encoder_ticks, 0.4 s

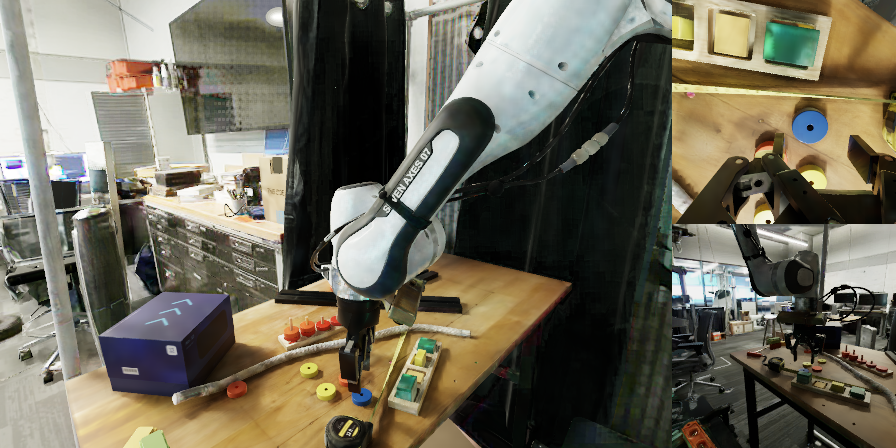R joints 1 5 7 -142 1 147 -20, 475 69 49, 0 0 -100, -46 89 0, 54. Camera 93 461 471, 71 -65 -25, -68 -73 -5
2062,2105,2127,437,2057,3719,1824,54

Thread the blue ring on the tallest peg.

2061,2120,2126,437,2054,3733,1825,53
